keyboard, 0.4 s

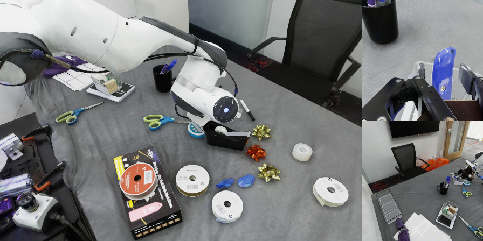R 43 538 759, -14 46 88, 99 1 15, 50. Camera 629, -4 67 74, 100 6 0

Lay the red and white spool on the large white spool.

> a1 r32 s32 k2 q1 l2 x1
